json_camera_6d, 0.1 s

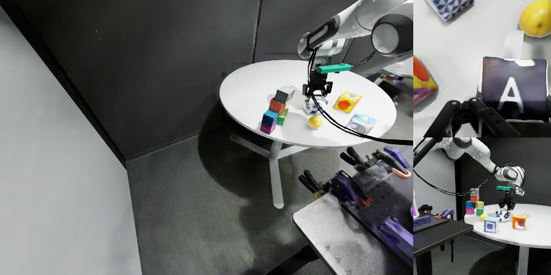R 584 -190 888, 10 94 33, -99 11 0, 72. Camera 598, -7 -70 -71
{"arm": {"position": [0.584, -0.190, 0.888], "rotation": [0.036, 0.332, -0.943, -0.994, 0.106, -0.001], "gripper": 0.072}}

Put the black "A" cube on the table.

{"arm": {"position": [0.583, -0.192, 0.896], "rotation": [0.047, 0.345, -0.937, -0.994, 0.109, -0.009], "gripper": 0.032}}
